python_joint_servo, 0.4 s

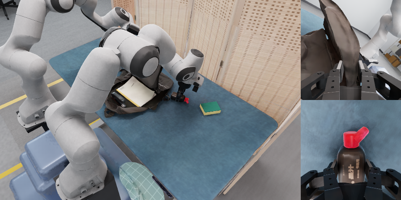R joints 0 39 4 -103 10 138 15, 630 -182 28, -8 16 -98, -90 -43 0, 44. L joints 22 41 -16 -93 -42 75 59, 512 127 210, -55 -80 -23, -74 35 58, 25. Camera -67 -737 942, 44 52 -73, 76 -65 0
right.servo_j([-0.007, 0.688, 0.078, -1.795, 0.167, 2.401, 0.266])
right.gripper.move(0.044)
left.servo_j([0.377, 0.718, -0.279, -1.617, -0.731, 1.306, 1.034])
left.gripper.move(0.025)

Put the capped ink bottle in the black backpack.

right.servo_j([-0.023, 0.427, 0.049, -2.069, 0.245, 2.460, 0.487])
right.gripper.move(0.004)
left.servo_j([0.374, 0.726, -0.279, -1.615, -0.734, 1.308, 1.029])
left.gripper.move(0.000)
